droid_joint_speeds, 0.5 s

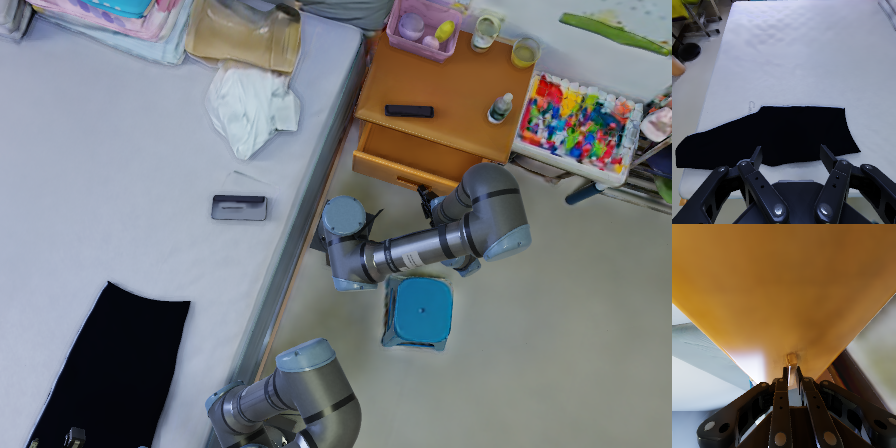R joints -241 -147 -129 -56 161 -53, -195 -588 -122, 71 -69 -16, 0 23 -97, 15. L joints -44 -54 -110 -85 70 42, 382 410 416, 48 0 -88, -1 -100 0, 88. Camera -100 10 1718, 7 -21 -98, -94 -33 0

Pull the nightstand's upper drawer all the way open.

[-0.21, 0.02, 0.02, -0.22, -0.19, -0.20, 1.00, 0.00, 0.00, 0.00, 0.00, 0.00, 0.00, 0.00]
